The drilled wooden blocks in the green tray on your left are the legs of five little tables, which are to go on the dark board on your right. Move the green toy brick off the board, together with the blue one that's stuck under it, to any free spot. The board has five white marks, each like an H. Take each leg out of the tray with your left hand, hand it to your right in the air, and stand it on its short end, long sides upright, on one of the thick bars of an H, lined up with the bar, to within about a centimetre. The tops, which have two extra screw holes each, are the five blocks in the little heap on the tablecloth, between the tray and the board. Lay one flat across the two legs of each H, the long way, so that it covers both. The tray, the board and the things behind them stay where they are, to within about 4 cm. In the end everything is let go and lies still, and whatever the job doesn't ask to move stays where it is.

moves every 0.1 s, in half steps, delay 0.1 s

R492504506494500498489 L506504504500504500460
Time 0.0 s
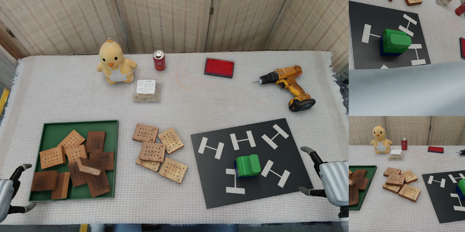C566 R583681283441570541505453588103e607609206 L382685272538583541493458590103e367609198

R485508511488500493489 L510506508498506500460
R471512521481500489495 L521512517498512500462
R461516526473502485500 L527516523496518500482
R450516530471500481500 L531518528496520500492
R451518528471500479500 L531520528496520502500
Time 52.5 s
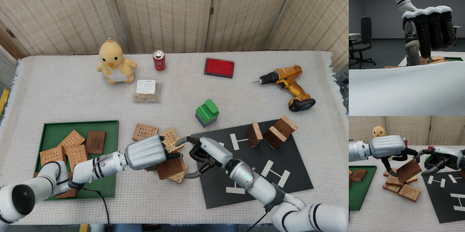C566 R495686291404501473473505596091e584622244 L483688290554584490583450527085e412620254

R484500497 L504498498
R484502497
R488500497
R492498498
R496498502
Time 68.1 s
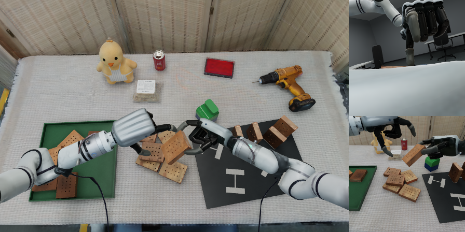C566 R497677301406484471467528590065e579610251 L478670301563576482573451548096e403607253

R567512491501518482490 L449534511493480512500
R567512491501518482490 L449534511493480512500
R565512489501518482490 L451534512494478510500
R565512489503516482490 L451534512492478510500
R565512489501516482490 L451534510491480512500
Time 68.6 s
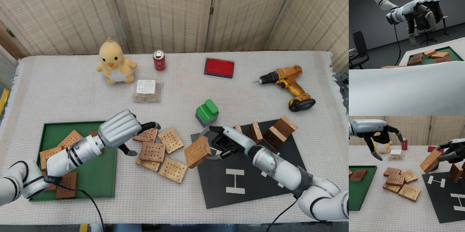C566 R513681298401503484485529594065e589602243 L466677304558580489567460562096e398604251

R567514491501518482490 L451532512493480512500
R565516489501518482490 L451534512491480512500
R567516487501518482490 L451534512492480510500
R565514487501516482490 L451534512494480510500
R567516487501516482490 L451534510493478512500
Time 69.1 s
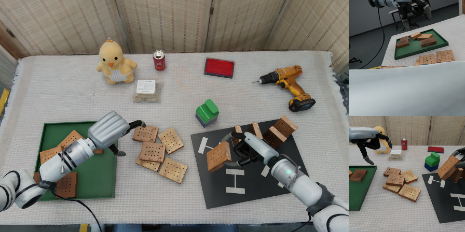C566 R530686295402521497503528596065e594597237 L455685307552585493559470575096e395603249

R567516487501516482490 L453532510493478512500
R567516487503518480490 L453532510492480510500
R565516487503518480490 L451534510492480510500
R565516485501518482490 L451534512494480510500
R567516487501516482490 L453534510492478510500
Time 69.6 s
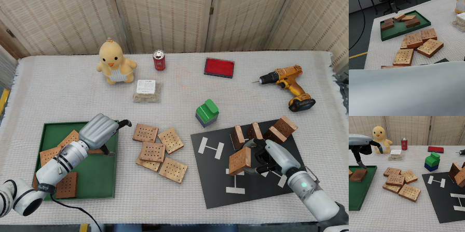C566 R546690292408538511520523595065e596594233 L443693311544590498547479586096e394603248

R567516487503516482490 L455534510492478510500
R565516485503516480490 L458534508492480510500
R565518485503516480490 L456534508494480510500
R561518485501516482490 L456534508492480510500
R563520485501516482490 L456534508492480510500
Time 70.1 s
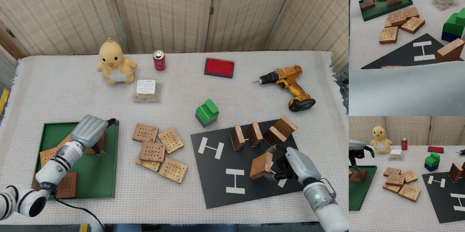C566 R563694289419553523536515592065e598595231 L431701314536593500532488594096e394604248

R563520483503516482490 L457534510494480510500
R563520483503516480490 L458534508494480510500
R561518485501516482490 L460534506492482510500
R551516489501514484490 L464528506494484508500
R539514490503510488490 L474522505496488506500
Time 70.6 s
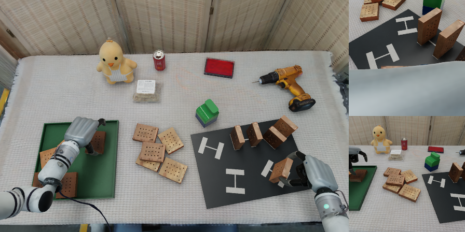C566 R579699285433565534550506586065e599600229 L420708317527596500516495599096e396607249

R530514492502508492490 L478520503496490506500
R526516493500506492490 L480518503496490506500
R520514495500504492490 L482518503496492504500
R516512495500504494490 L486516501496494502500
R514510495 L488512499498494502500
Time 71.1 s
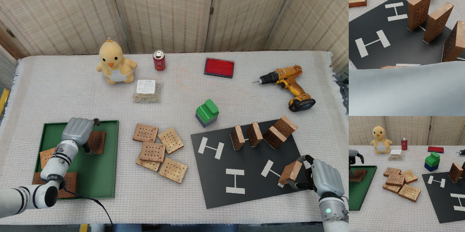C566 R586702284440570539555501584065e600605228 L415712318523597500508498600096e398609250

R508508496 L492508500
R504510498500502498490 L494508500498498502500
R502514498 L490508501498496504500
R504514498 L490510499498496504500
R504512500 L492510500498496502500
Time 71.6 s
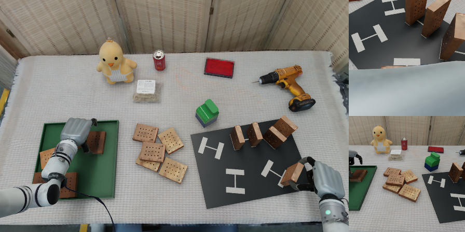C566 R588704283442571540556499583065e600607228 L412714319521598500504499600097e399609251

R498508500 L496506498
R498504498 L500504498
L500504498
L500504498
L500504496
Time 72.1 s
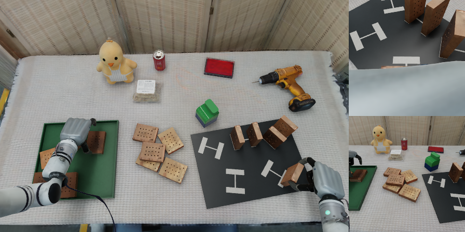C566 R588705283442571540556499583065e600609228 L411715319521598500503500600097e400610251

L500504496
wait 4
R498506500498500498490 L500508500
R498510500 L500516500
R498512500 L500524498
R500510502 L500524498
R502510500 L500522500
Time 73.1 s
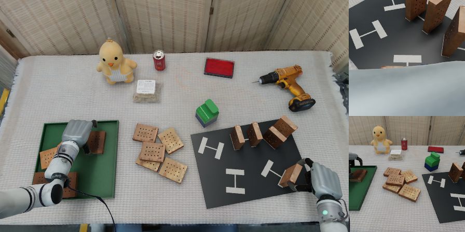C566 R588707283442571539556500583065e600610228 L411719319521598499503500600097e400613251

R502508500 L500518502
R500508500 L502514500
R498504500 L502508500
R500504500 L500508500
R500504502 L500510502
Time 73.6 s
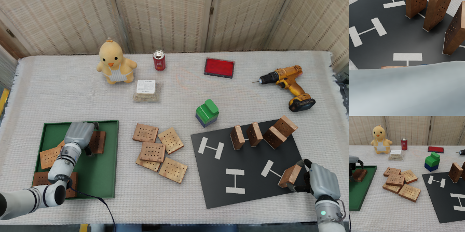C566 R588709283442572539556500583065e599612228 L411722318520598499503500600097e401617250

R500506502 L502512500
L502508502
hold
hold
hold
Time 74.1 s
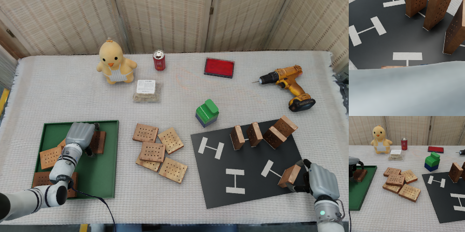C566 R588710283442572539556500583065e599613228 L411724319520598499503500600097e401619250

hold
R500500500500502500536 L500498500500502500460
R500500500500502500536 L500500500500502500460
R500500500500500500528 L498500500500500500460
R500500498500500500506 L498498502500500500460
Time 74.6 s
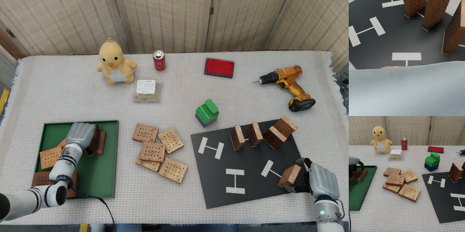C566 R588710283443571540557500582089e599613228 L412724318521598499504500600085e401619250

L500498500500500500460
hold
hold
R500488500 L500488502
R500478500 L500476502
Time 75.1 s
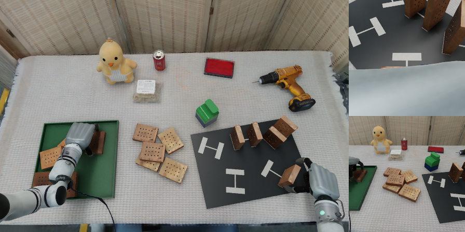C566 R588710283442571540557500582091e599612228 L412724318521598499503501600085e401618250

R496460504500498502500 L504458500502502498490
R490448505500494504500 L510448499502504498490
R469454510499486510500 L526454493504512494490
R451468514497480518500 L543464488506516490490
R439478513495476522500 L549476478506520490490
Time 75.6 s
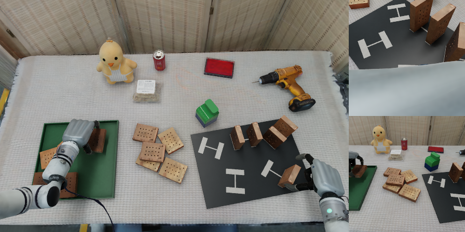C566 R583700284436568536552504585091e600603228 L416714317524597499509499600085e398611250

R439480513493474522500 L551478477506520490490
R439482515493474520500 L551480479507520488490
R439482517495474520500 L551480479507522488490
R437480517497472522500 L549480478506522490490
R439482515495472520500 L551478479506522490490
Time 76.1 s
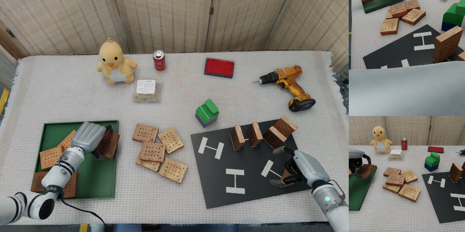C566 R567696287417553517531518593091e599594229 L429709311533594499527492596085e394610248

R439484515495472520500 L553478479507520488490
R435482517497472520500 L553480479507520488490
R437484515497472520500 L553480477507522488490
R433484515497472522500 L555482477507522488490
R435486513497470520500 L551482477507522488490
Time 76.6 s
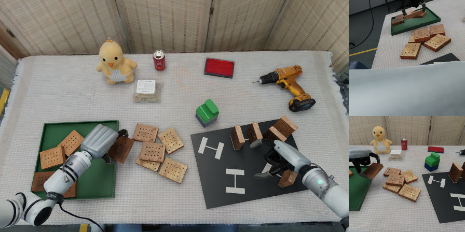C566 R551691291406533496505526596091e597594232 L442704306542591497543483589085e393610247

R433486513497470520500 L553482477507522488490
R435488513497470520500 L553482477508520490490
R433488511497472520500 L555482477507520488490
R433488509497472520500 L555480477507522488490
R433488511497472522500 L553480479509522488490
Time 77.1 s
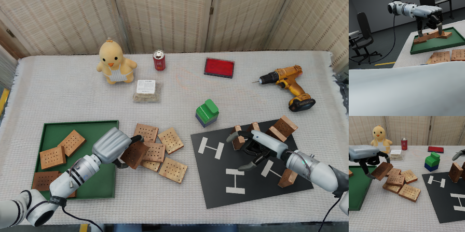C566 R534686295404513474478528593091e591601241 L456699300550586494556473578085e394613247

R432492507497478516500 L555480477507522488490
R430496500499484510500 L555482475507522488490
R430498496500492506500 L557480477507522488490
R430498498 L557480477507522488490
R428498498 L557480477507522488490
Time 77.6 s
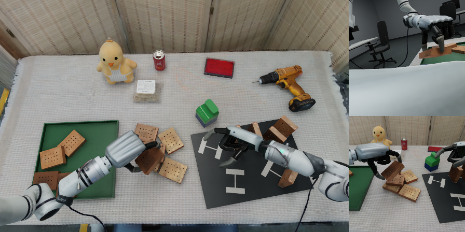C566 R517685296408502461463526589091e583608248 L469694295557581488566463565085e398617249

R428498500 L555480477507522488490
R430500496 L555480477507522488490
R436500495 L549480480506518490490
R456500496 L535486486504512492490
R466502492 L520492491502508494490
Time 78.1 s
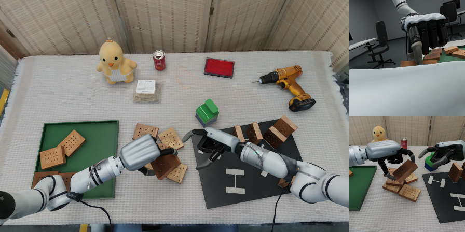C566 R501685295408502460462526589091e580607251 L481690289561577482573454551085e403620251

R470506490 L514496495502506496490
R471504488 L514494495
R478504491 L512496495502504498490
R482502493 L508496494
R488502495 L506498496
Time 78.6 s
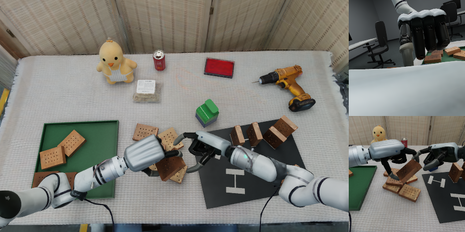C566 R495686293408502460462526589091e579609251 L484689288562576481574451547085e405622251

R490502497 L504498498
R490504495
R488504493
R486504493 L504498498
R490502495
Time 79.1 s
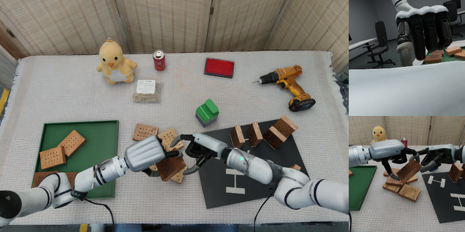C566 R492687292408502460462526589091e579610251 L484689288562576481574451546085e405622251

R494500498
hold
hold
hold
R500500500500500500460
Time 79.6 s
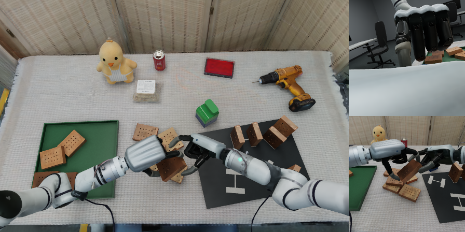C566 R492687291408502461462526589091e579610251 L485689288562576481574451546085e405622251

R500500500500500500460
R500500500500500500460
R500500500500500500460
R500500500500500500460
R500500500500500500460
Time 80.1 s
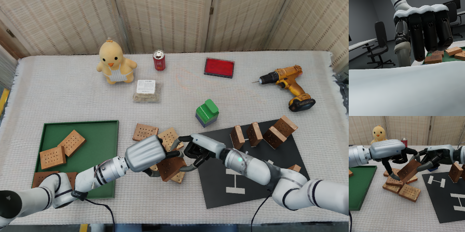C566 R491687291408502461463526589065e579611251 L485689288563576481574451546085e405622251

hold
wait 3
L498498500500500500522
L498498500500500500522
R502500500 L490484501500500500518
R504500500500500498490 L480474501500500500505
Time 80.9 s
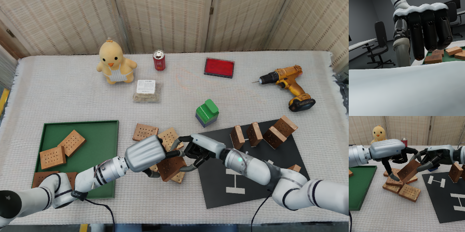C566 R492687291408502461463527589065e579610251 L485688288563575481574451546095e404621251

R520502501500506492490 L464470504498496500500
R536504502503510486490 L452474504496494502500
R548504506501514484490 L438494507496486502500
R552504507501516484490 L433510509494480502500
R554504505501516484490 L430522506492478504500
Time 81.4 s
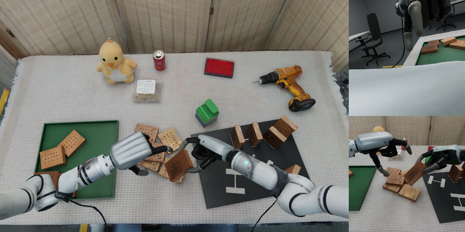C566 R499689291407513466471528591065e583606249 L474683289564575483570452552096e398615249

R554504505501516484490 L429520510492478504500
R554504505501516482490 L429522510492476504500
R554506505501518482490 L429524510492476504500
R554506505501518482490 L429524508492478502500
R554506505501518482490 L429522508492478502500
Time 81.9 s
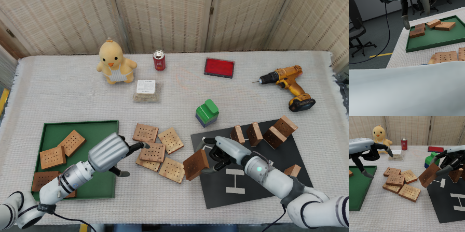C566 R512691291407529478487529595065e586599246 L458688291565575491559457568096e390615244

R554506505501516482490 L429522508492476504500
R554506503503516482490 L429522508492476504500
R554506505503516482490 L429522508492478502500
R554506503503516482490 L429522508492478502500
R556506505503516482490 L429522508492476504500
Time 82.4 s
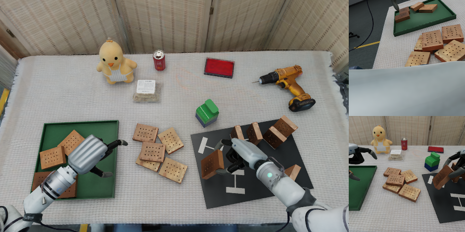C566 R525693291411544491504528596065e585593246 L441692294565576499545462581096e385616238

R556506503503516482490 L429522508492476504500
R556506505503516480490 L429522508492478504500
R554506505503514480490 L429522508492478504500
R554506503503514482490 L429522510492476504500
R554508503503516482490 L429522508492476502500
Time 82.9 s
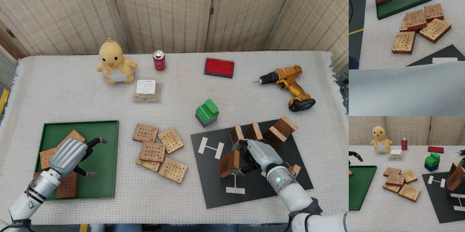C566 R538695292419559503520524595065e582591247 L424698296563577506529469590096e381617234

R554508503503516480490 L429520508492478502500
R552508501503514480490 L427522508492478504500
R552508501503514482490 L429520510492478504500
R552510501503516482490 L429522508492476502500
R552510501503514480490 L429520508492476502500
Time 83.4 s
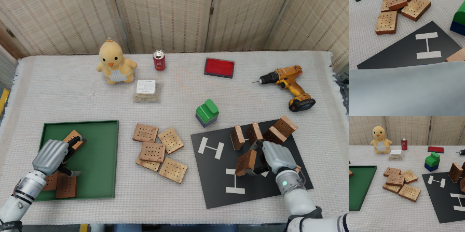C566 R551697292431571514536517592065e580592249 L408702299560579513511475596096e379617230

R552508501503514480490 L430522506492476502500
R552508501503514480490 L430522506492478504500
R552508501503514480490 L429522508492478504500
R552508503503514480490 L434522507492478502500
R548506504503514482490 L440520505492480502500
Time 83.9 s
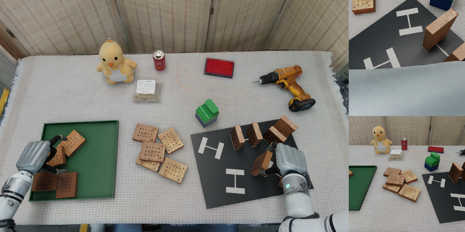C566 R564700292447581523549507587065e577597252 L391707301555581519493482598096e378618228

R532504504503510488490 L458516502494486502500
R522506503502506492490 L466512502496488500500
R518508503502504494490 L468512502496488500500
R520508501500504494490 L468512500496490502500
R518508501500504494490 L476508501496492502500
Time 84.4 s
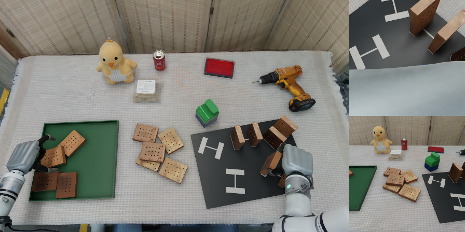C566 R571702293456585528555502583065e576601253 L381710303552582523481485597096e377619228

R514506503500504494490 L480508499498494500500
R510504501 L486506499
R506504502 L488506499498496500500
R504506504 L488506497496496500500
R504508502 L486506499498494502500
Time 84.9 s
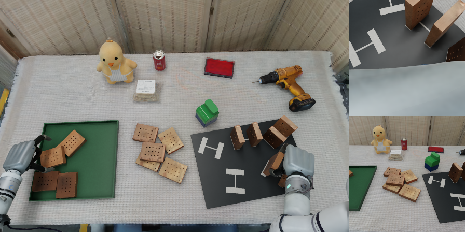C566 R573703293459587528557500582065e575603254 L377712303551583523477487596097e378620227

R504510500502502498490 L484504501
R504508500 L490504499498496500500
R504504500 L494504498
R504498502 L496502498
R504498502
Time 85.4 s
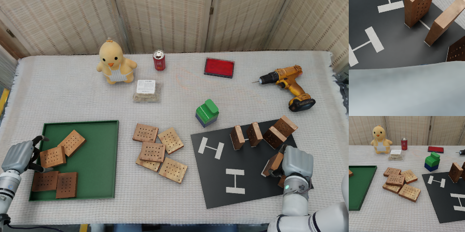C566 R574705292459587529557499582065e575606254 L375712303550583524474488596097e378620227

hold
hold
R502504502 L498508500500500500482
R502508502 L500518502500500500482
R500514500 L504528500500500500491
R500514498 L504528498
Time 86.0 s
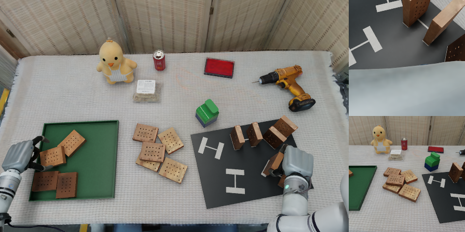C566 R574706293460587530558499582065e575607254 L374714304550583525474487596083e378622227

R498512498 L502524498
R500510498 L502520498
R500508500 L502518498
R500508500 L502518498
R498508500 L502518498
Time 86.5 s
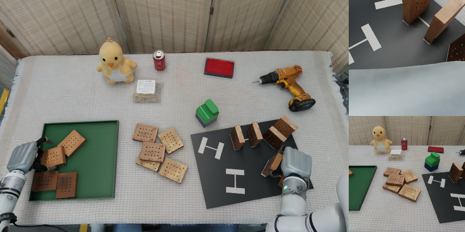C566 R574708293460587530558499582065e575609254 L375718305550583525474487596083e380627227

R498508498 L502518496
R500506498 L502514496
L502508496
L502504496
L500504498
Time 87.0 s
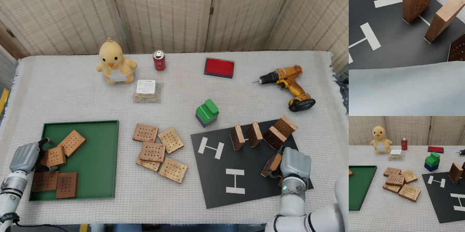C566 R574709293460587530558499582065e575610254 L375721305550583525474487596083e381630227

hold
L500502496
L502502496
hold
hold
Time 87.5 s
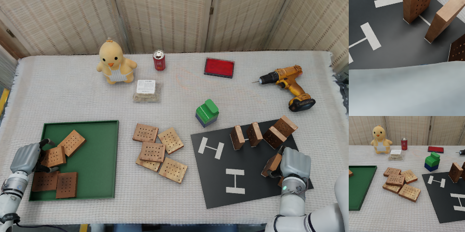C566 R574710293460587529557499582065e575610254 L375721304550583524474488596083e381630227

hold
R500500500500500500536 L498498500500500500460
R500500500500500500536 L498500500500500500460
R500500500500500500528 L500500500500500500460
R500500500500500500506 L502500500500500500460
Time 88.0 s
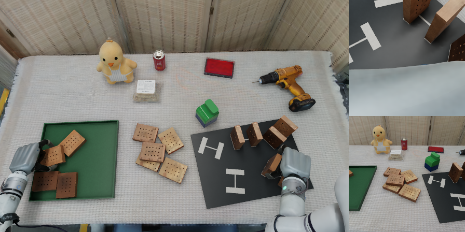C566 R574710293460587529557499582089e575610254 L375721304550583524474487596064e381630227

L502500500500500498460
hold
hold
R500488500 L500490498
R500478500 L500478496
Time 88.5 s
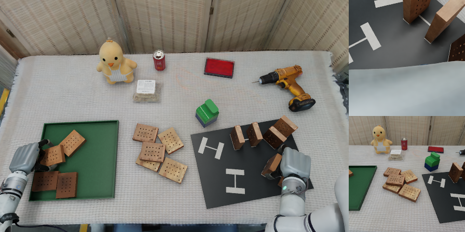C566 R574709293460587529557499582091e575610254 L375721304550583524474488596064e381629227

R494460504502500502500 L500458500
R486448507504498504500 L508446502500502498490
R467454512511494511500 L528452507500506494490
R451464516517492517500 L544464508500508494490
R439476513519490521500 L560476509498510492490
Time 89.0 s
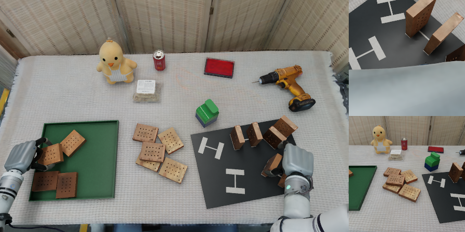C566 R570700294454583533555498583091e576604253 L379712303552582522476489597064e378619228

R435480515519488523500 L562476509499510490490
R433484515517488523500 L562478511499510490490
R435484515517488523500 L562480509499510490490
R435482515515488523500 L562480509499510490490
R437482515515488523500 L562478509499510490490
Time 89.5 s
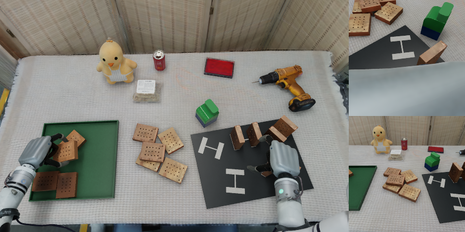C566 R554695298436566539548495588091e578610252 L394708305560578516484493598064e379614231

R435480517513488523500 L562478509499510490490
R435482515513488521500 L564478509499510490490
R433480517511488523500 L564480509499510490490
R435482515509488522500 L564480509499510490490
R435482517509486522500 L562480507498510492490
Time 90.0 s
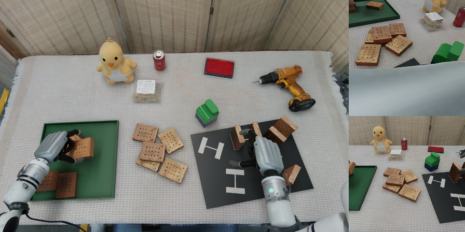C566 R538691302420547538540494592091e578614251 L410703306568573509492496600064e380610235

R435482515507486522500 L562480507498510492490
R435482515507488520500 L562480509499510490490
R435482517505488520500 L562480509499510490490
R431482517503488522500 L564480509499510490490
R433480517503488522500 L566480507497510490490
